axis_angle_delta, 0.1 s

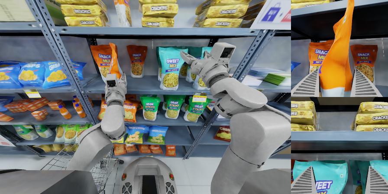R 393 -237 259, 96 -2 29, -1 -100 0, 118. L 386 201 142, 95 22 23, 22 -97 0, 76. Base. Camera -110 23 299, 84 0 -54, 0 -100 0

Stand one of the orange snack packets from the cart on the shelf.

right position: 0.0 0.0 0.0; rotation: 0.22 -0.96 0.19 0.1; gripper: 12.0
left position: 2.1 -1.3 0.3; rotation: 0.16 -0.18 0.97 1.8; gripper: 3.6
base: 0.0 0.0 0.0
